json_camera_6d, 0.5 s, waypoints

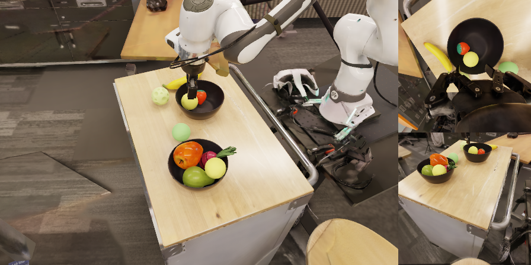R -29 -149 950, -8 43 90, 2 90 -43, 76. Camera 728, 0 -65 -76
{"arm": {"position": [-0.029, -0.149, 0.950], "rotation": [0.996, 0.018, 0.084, 0.020, 0.902, -0.430], "gripper": 0.076}}

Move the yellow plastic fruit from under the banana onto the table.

{"arm": {"position": [-0.033, -0.107, 1.020], "rotation": [0.994, 0.044, 0.096, 0.014, 0.846, -0.533], "gripper": 0.076}}
